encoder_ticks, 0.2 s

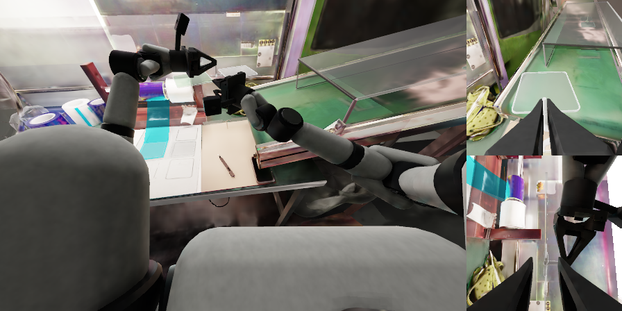R joints -35 33 -50 -132 -50 25 -20, 533 110 364, 72 69 -1, 1 1 100, 28. L joints -30 30 8 -108 34 42 -63, 625 125 405, 40 -91 -13, -91 -40 -1, 4. Torso joints 549. Base. Camera 64 58 547, 69 1 -72, 0 -100 -1
1648,2427,1480,544,1475,2328,1824,28,1705,2393,2138,821,2431,2528,1336,4,549,0,0,2048

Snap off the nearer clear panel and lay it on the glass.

1648,2427,1480,544,1475,2329,1824,28,1704,2394,2143,822,2436,2529,1331,0,549,0,0,2048
